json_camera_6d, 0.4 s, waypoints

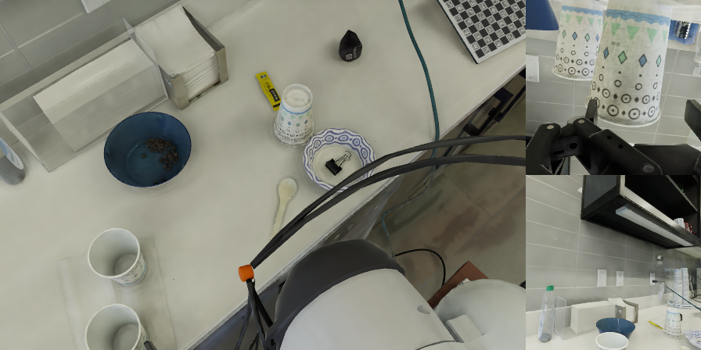R -217 294 733, -64 -69 32, -76 63 -17, 84. Camera 882, 0 -45 -89
{"arm": {"position": [-0.217, 0.294, 0.733], "rotation": [0.084, 0.356, 0.931, -0.761, 0.625, -0.171], "gripper": 0.084}}

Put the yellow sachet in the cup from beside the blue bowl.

{"arm": {"position": [-0.200, 0.213, 0.678], "rotation": [0.183, 0.423, 0.887, -0.785, 0.606, -0.127], "gripper": 0.084}}
